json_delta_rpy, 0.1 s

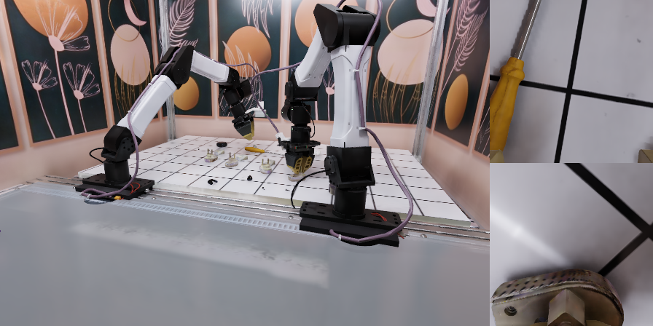R 236 -162 32, -3 -2 -100, 67 -74 -1, 13. L 470 70 81, 11 -43 -90, -98 -19 -3, 50. Camera -599 -283 295, 91 32 -28, 33 -94 0

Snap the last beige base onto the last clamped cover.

{"right": {"position": {"x": 3.1, "y": 1.8, "z": 3.1}, "rotation": {"roll": 0.5, "pitch": -0.7, "yaw": -0.2}, "grip": 0.00}, "left": {"position": {"x": 11.1, "y": -0.7, "z": 1.5}, "rotation": {"roll": -0.8, "pitch": -1.1, "yaw": 0.0}, "grip": 0.53}}
